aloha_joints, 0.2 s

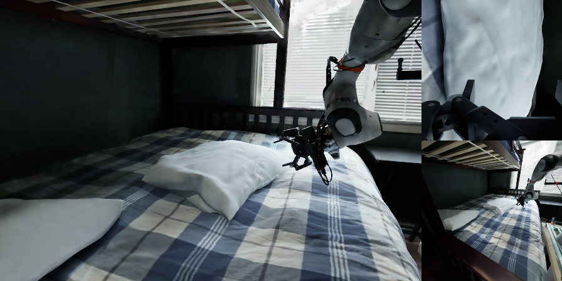R joints -40 42 -20 -106 121 129 -49, 497 -565 190, 87 -21 -44, 42 -14 90, 88. Camera 384 426 454, 36 -91 -21, -93 -37 0
[-0.691, 0.733, -0.343, -1.850, 2.117, 2.245, -0.853, 1.00]

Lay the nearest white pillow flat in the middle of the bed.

[-0.679, 0.746, -0.354, -1.835, 2.097, 2.254, -0.842, 1.00]
